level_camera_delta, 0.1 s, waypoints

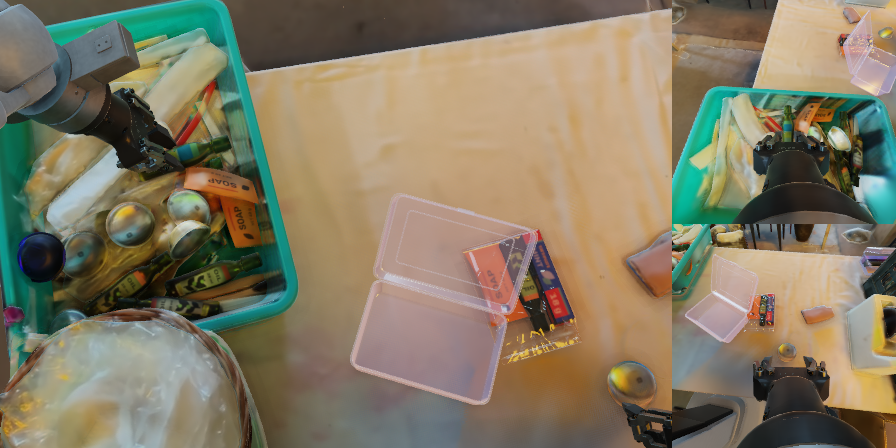R 349 921 170, -11 90 42, 96 0 27, 73. L -194 915 458, 36 93 12, 31 0 -95, 28. Camera 975, 0 93 38, 100 0 0

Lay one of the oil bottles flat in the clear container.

R501500501500500500501 L500494500500500500472
